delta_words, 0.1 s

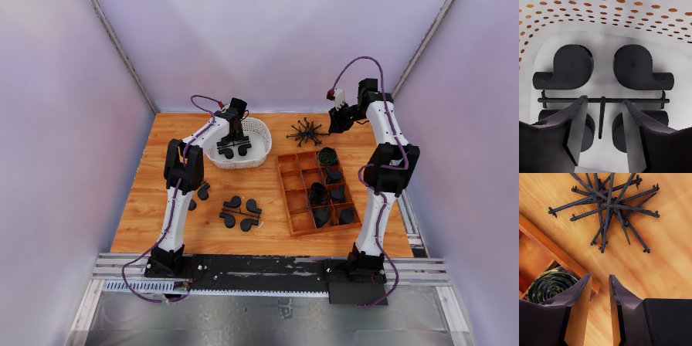R 286 715 634, -52 75 42, 64 2 77, 19. L -131 804 652, -14 82 56, 97 0 25, 34. Camera 853, -2 86 51, 100 2 0

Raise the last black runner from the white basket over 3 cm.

R near 1 tipaway 0 open 1 L close 4
